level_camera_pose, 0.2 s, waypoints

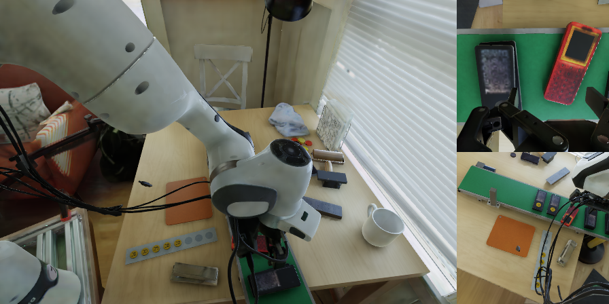R 88 590 265, -2 100 -1, -21 1 98, 88. Camera 679, -1 68 74, 100 2 0
R522648316498600499479501598088

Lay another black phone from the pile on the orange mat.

R526648306500600500478500598088
